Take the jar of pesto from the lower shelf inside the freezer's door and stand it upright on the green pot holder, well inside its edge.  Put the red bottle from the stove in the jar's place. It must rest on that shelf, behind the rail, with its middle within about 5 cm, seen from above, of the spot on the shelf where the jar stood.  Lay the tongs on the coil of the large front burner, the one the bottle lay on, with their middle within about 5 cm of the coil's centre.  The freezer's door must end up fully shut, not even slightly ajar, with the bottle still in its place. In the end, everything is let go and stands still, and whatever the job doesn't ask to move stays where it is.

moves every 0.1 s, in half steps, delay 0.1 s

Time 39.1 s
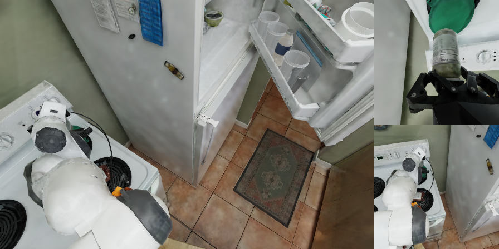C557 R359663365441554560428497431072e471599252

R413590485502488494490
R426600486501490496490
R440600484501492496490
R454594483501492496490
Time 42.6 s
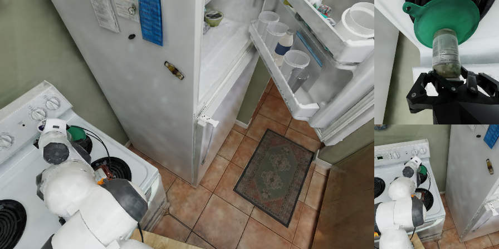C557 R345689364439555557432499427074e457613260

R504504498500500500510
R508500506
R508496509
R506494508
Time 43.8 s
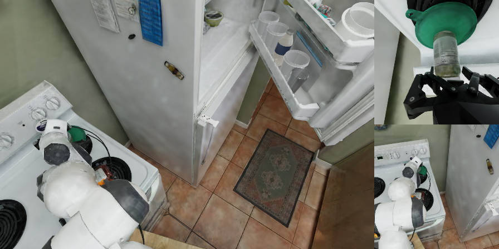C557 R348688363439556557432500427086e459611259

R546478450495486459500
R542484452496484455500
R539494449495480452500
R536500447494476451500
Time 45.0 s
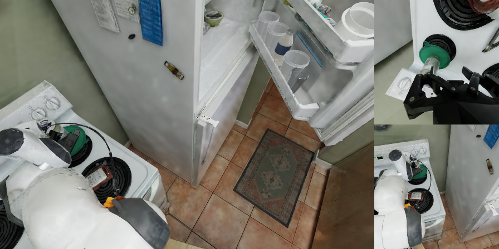C557 R363686336470589533473525407086e472595246

R543508429491458461500
R543508432491458464500
R544508435490458465500
R542508436488456467500
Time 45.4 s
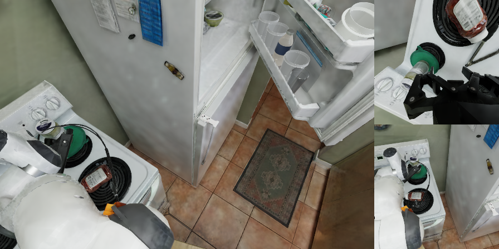C557 R370688325482596524498524403086e475593243

R539506437488456467500
R539506437490456468500
R535506438490456468500
R536506441491454470500
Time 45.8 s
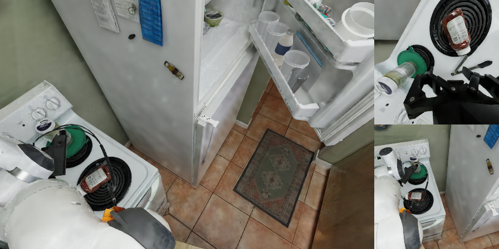C557 R376690315495599516523517404086e476592241

R525500461494468479500
R522500467495470481500
R521498471497472482500
R521500471498472480500
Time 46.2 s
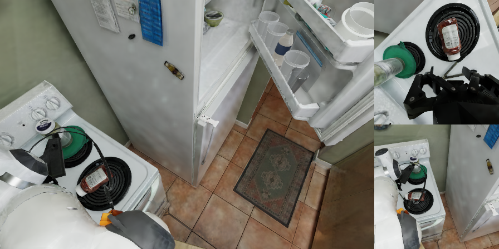C557 R380691308504599512542509410086e476592239

R514498477499478486500
R509496479499482489500
R510494482499484489500
R511494483499484489500
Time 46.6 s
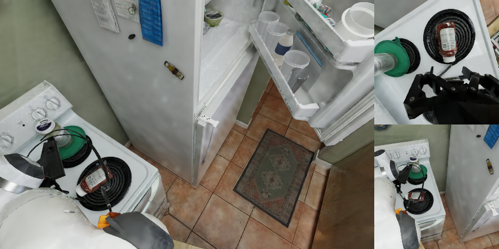C557 R383692304510599512552505415086e476592239

R508494484499484489500
R508494484500484490500
R508494484500484490500
R506494487499488492500
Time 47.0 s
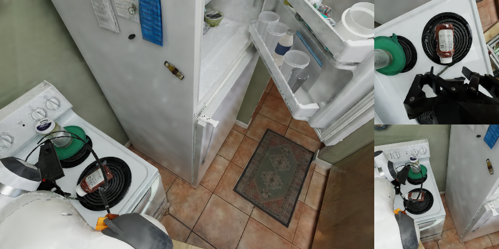C557 R385693302514598512558502419086e476592238

R502492491499492494500
R500490497
R497490500
R497490500
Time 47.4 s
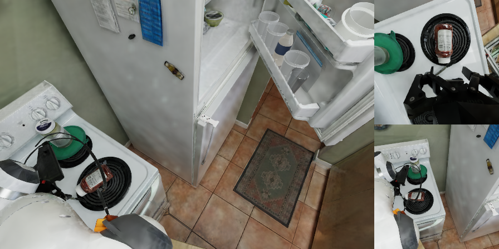C557 R385693301516598513561500421086e476591238

R497490500
R497490500
R494492501
R496494502
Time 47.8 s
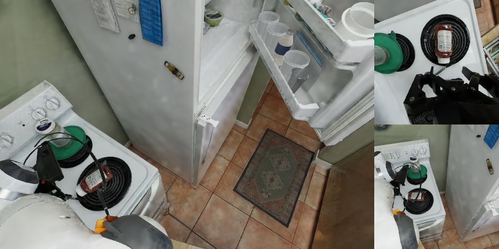C557 R386692300517598513562500421086e476591237

R495498503
R495500503
R495500503
R496502502
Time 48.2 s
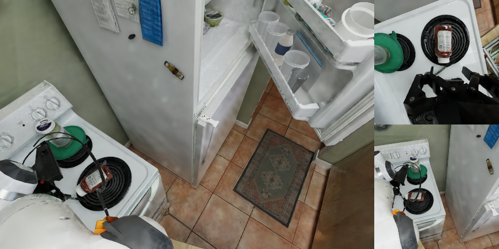C557 R386692300517598513562500422086e476591237

R496502502
R496504502
R496504502
R496504502
R499504502
hold
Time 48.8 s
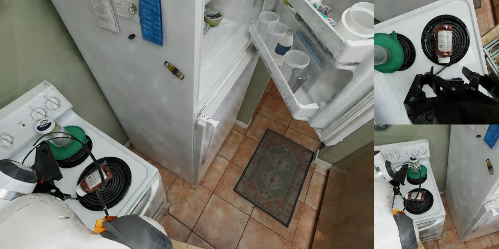C557 R385692301517598513562500422086e476591237

hold
hold
hold
hold
R507528504500498500479
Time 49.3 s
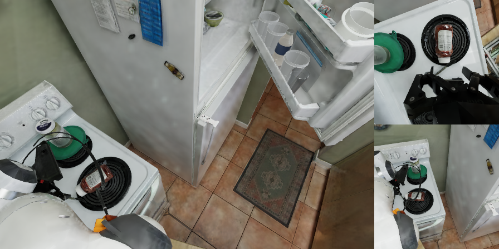C557 R385692301517598513562500422086e475592238

R513558506500496500479
R515564507500496500482
R515578510500496503492
R515576510
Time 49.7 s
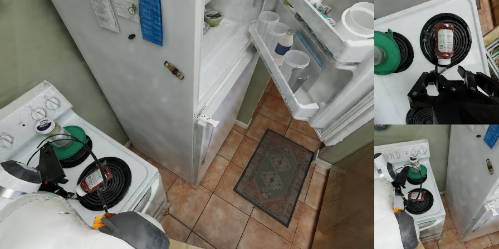C557 R386698301518598512563498422065e474592239

R515572510502498504500
R514556509
R511548506503498505500
R509540505503500505500
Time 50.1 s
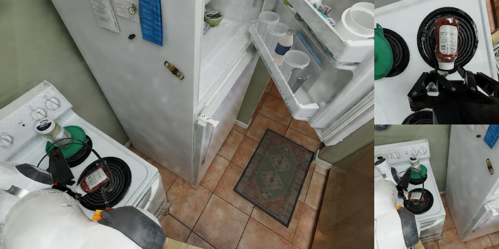C557 R388707302519597512564497423065e472594241

R509534505503500505500
R507530504502502507500
R507528504502502507500
R507526504502502507500
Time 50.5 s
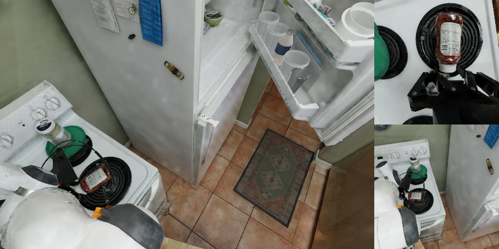C557 R388711303519597513565498424065e471595243

R507526504503502505500
R507526504503502505500
R506522502502502504500
R506516499502504504500
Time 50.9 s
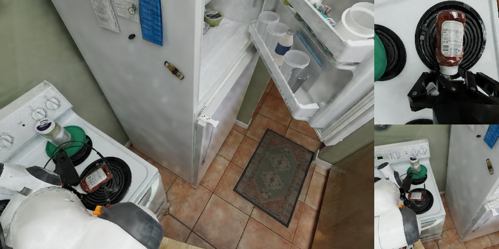C557 R389714304518597513565498424065e471595243

R504512501503504505500
R504508501502504507500
R503506500502504507500
R504506501502504507500
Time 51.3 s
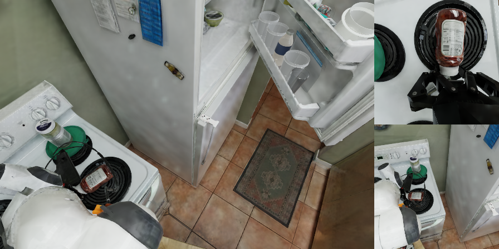C557 R389715304518597513565498424065e471596244

R504506498502504504500
R505502497
R504498495
R504494495
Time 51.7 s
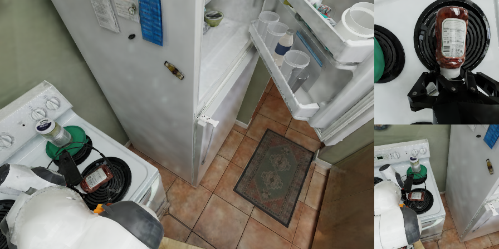C557 R389717304517598513564499423065e471595244

R503492497
R501494498
R501496498
hold
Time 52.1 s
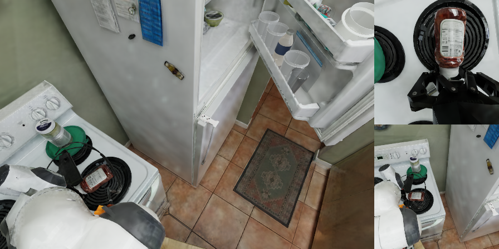C557 R390716304516598513564500423065e471595243

hold
hold
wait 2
R499500502500500500460
R499500502500500500460
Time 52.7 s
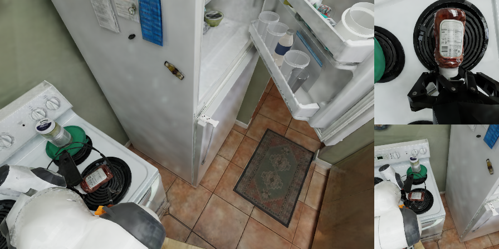C557 R390716304516598513564500423064e472595243

R499500502500500500460
R497500500500500500460
R499502502500500500460
R497502500500500500460
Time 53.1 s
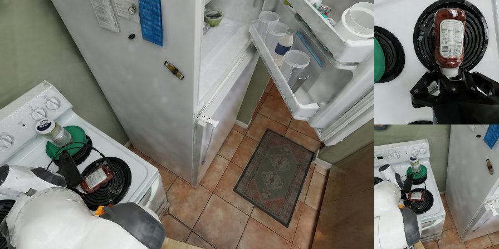C557 R390716304516598513564500423053e472595243

R497502500
R499502502
R497502500
R499502502
R502488501494500508490
R503476503489502514490
R505462504482504522490
R507450504477504528490
R512442502474504531490
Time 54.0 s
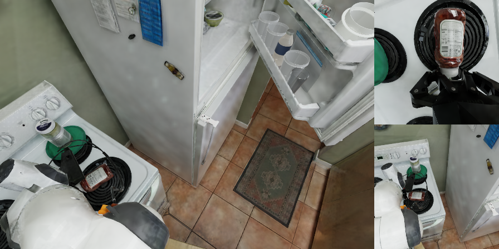C557 R389714305511599509562500421053e474594243

R516438500476506532490
R517434498476510535490
R515430497477512538490
R520424501481516539490
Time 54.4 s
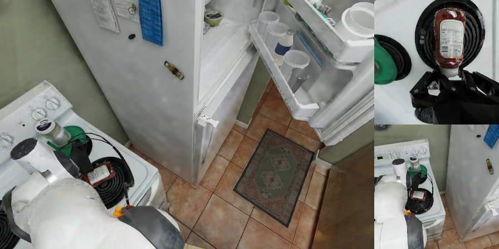C557 R391706307497600497556499417053e479591241

R526420506484522538490
R540410515491528536490
R552402522498534534490
R562396528507540529490
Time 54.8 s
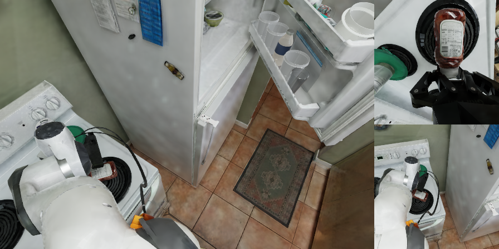C557 R395696310480597490544500410053e486588236

R571392530514542524490
R574394530519548518490
R575394528520550514490
R578398528522552508490
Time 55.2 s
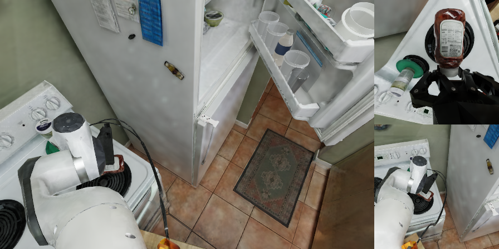C557 R405682318470595502523510403053e495585226

R583402532523550501490
R587406536523552498490
R586408537523552498490
R587410539523552498490
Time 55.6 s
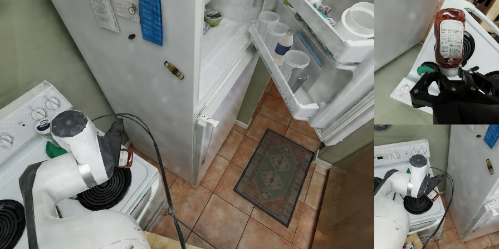C557 R417668324473594520497520402053e501584214

R592412540524552499490
R596414538523552501490
R602416537522552502490
R606416536523552504490
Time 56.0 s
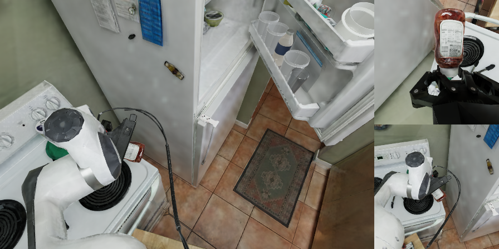C557 R431656331482591536471531409053e503585205

R610418534523552506490e485518428
R602426527522546505490e481518432
R595432524522542505490
R583442522520536504490
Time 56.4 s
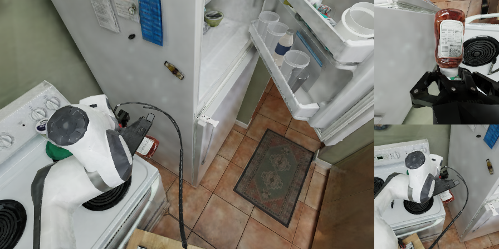C557 R446645338492587549448538423053e501587197

R579444521520534504490
R580446522520532504490
R580446522520532504490
R584446520522532505490
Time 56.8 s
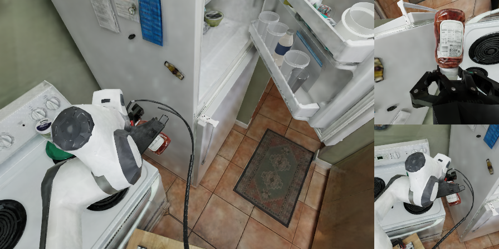C557 R459637342500582557435544438053e498589192

R584446520523532504490
R586446519523532504490
R586446519524530502490
R587446517524530502490
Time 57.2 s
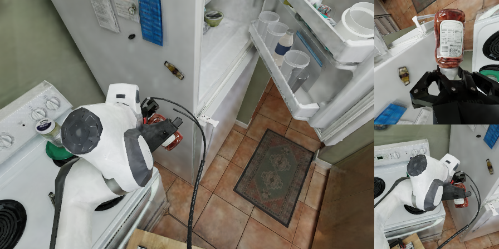C557 R471631345509576564425548454053e495590188

R588446519526530500490
R564460511518522500490
R564460511518520500490
R568458512520522498490
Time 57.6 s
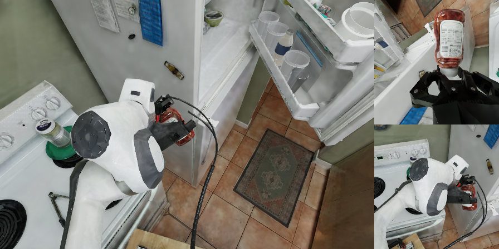C557 R483625348518570569420551470053e490591187

R581450515523526498490
R565460512518520500490
R568458512520520498490
R572456513520522498490
